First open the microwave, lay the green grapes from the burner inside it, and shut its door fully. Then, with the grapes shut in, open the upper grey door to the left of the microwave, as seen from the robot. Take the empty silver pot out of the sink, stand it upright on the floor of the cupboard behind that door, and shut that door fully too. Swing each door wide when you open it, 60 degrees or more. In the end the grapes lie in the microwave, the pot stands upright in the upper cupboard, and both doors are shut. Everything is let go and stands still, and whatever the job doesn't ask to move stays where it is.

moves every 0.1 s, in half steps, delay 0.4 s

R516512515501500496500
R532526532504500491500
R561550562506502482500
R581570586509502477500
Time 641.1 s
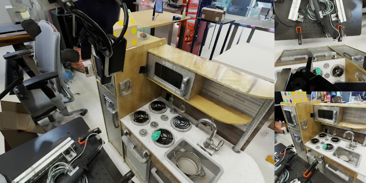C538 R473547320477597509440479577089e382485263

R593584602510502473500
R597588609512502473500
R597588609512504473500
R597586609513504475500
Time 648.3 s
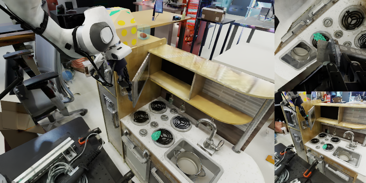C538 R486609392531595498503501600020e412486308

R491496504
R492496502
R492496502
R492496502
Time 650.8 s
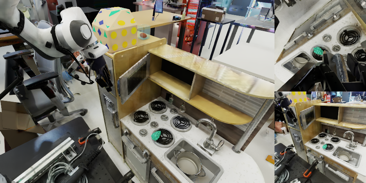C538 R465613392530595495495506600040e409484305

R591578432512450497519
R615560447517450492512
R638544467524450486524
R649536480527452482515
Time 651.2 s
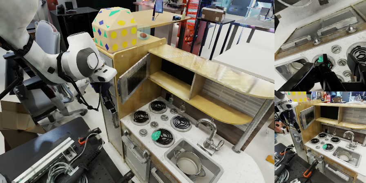C538 R470630375526597497471510595045e413485307

R643550498525458484521
R634568513522464487514
R612602534517474492510
R595632550514480497500
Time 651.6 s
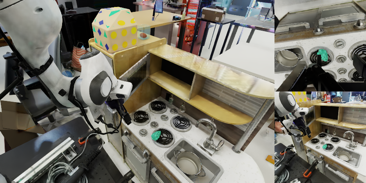C538 R488637367529595512449505586064e421490313

R573648559509486502506
R559652562507490505500
R547624553507494505500
R536594541509496504500
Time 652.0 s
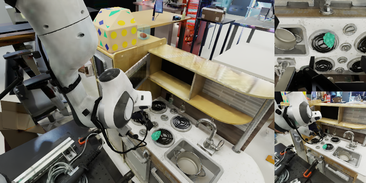C538 R507644366533591524435503576083e437499318

R525556527509498502500
R514530517511500502500
R506514509511500502500
R499508506509500502500
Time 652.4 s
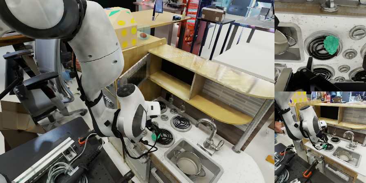C538 R515662373530592525431503573088e449515327

R497508503509500502500
R496508501509500502500
R496510499507500503500
R497508497
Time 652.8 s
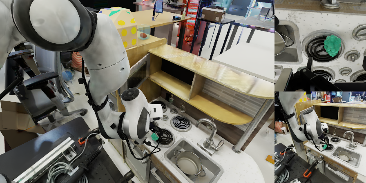C538 R518667376530592525431503572088e453520329

R498506498
hold
hold
R501498504
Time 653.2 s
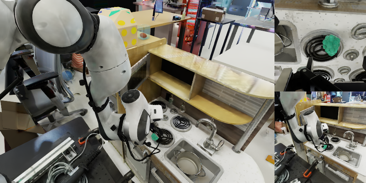C538 R518667376530591528431500572088e454521328

hold
hold
hold
hold
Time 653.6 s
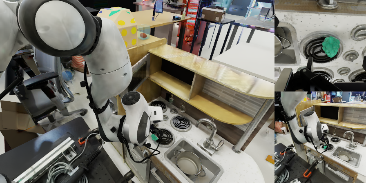C538 R517668376529591529431499572088e455522327

hold
R504514501500504500500
R509528504
R519556512500508500491
R527580520500512500491
R529592526500512500487
R529594528500512500495
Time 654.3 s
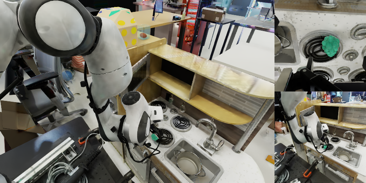C538 R518668376529591529431499572088e455522328

R524576525500510500494
R521558520502508500500
R517534513502506500500
R512520509502506500500
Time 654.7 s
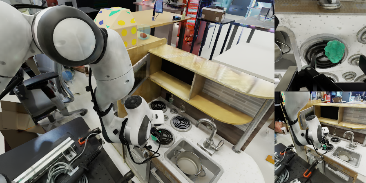C538 R520677377530591527434499575076e457529331

R510510506502506500500
R505508505500506500500
R503508503500506500460
R503508503500506500460
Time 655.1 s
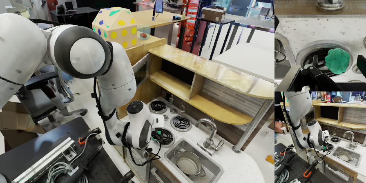C538 R523685380531591527435500576072e459538334

R502510502500506500460
R502510502500504500460
R502482500500504500460
R502454500500504500460
